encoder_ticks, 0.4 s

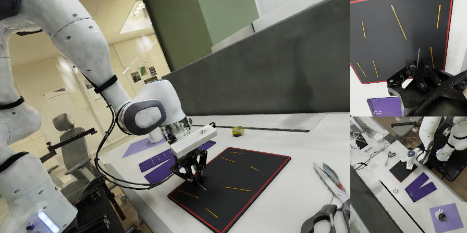R joints -43 30 12 -140 -26 168 -88, 417 -205 18, 1 -1 -100, -99 17 -1, 18. Camera 167 -677 353, 48 86 -20, 77 -52 -37
1563,2386,2183,450,1756,3962,1046,18

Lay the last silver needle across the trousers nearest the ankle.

1560,2382,2189,448,1760,3955,1044,0
